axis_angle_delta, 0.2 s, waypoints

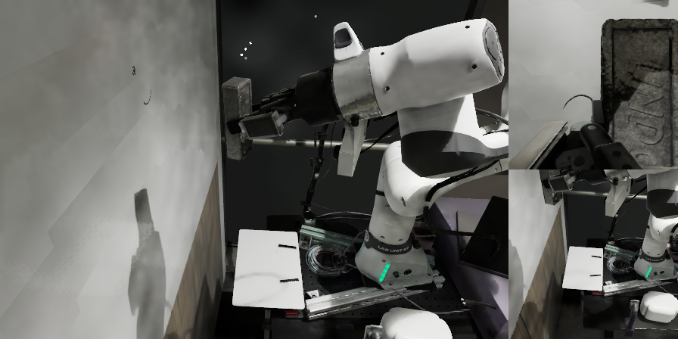R 401 231 646, 85 -32 -42, 36 93 1, 50. Camera 362 741 893, 3 -83 -56, -100 -3 0

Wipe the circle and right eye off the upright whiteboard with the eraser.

position: 1.1 -1.5 -6.2; rotation: -0.07 -0.09 -0.99 19.0; gripper: 2.9
